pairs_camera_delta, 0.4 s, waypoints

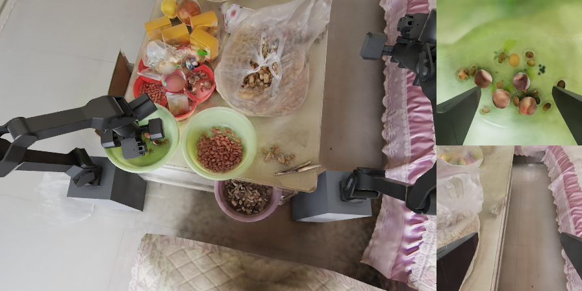R 454 -276 764, 5 -56 83, 100 8 0, 86. L -252 -19 931, 5 26 96, -98 18 1, 78. Camera 1386, 1 -30 -95

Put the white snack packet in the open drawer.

R: position x=+0 y=+0 z=+0 rotation rx=+0.1 ry=+0.0 rz=+0.0 | L: position x=+85 y=-115 z=-60 rotation rx=+4.9 ry=+4.8 rz=-9.0 grip=+1
